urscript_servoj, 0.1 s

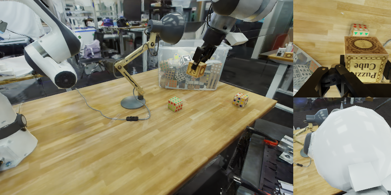R joints -23 -10 4 -151 23 157 -33, 465 -159 245, 32 3 -95, 12 99 7, 58. Camera 241 478 452, 56 -66 -50, -77 -63 -2
servoj([-0.4031, -0.1686, 0.0626, -2.6353, 0.4062, 2.7451, -0.5842])
rq_move(86)

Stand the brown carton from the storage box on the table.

servoj([-0.3710, -0.1761, 0.0905, -2.6975, 0.4092, 2.7944, -0.5733])
rq_move(88)
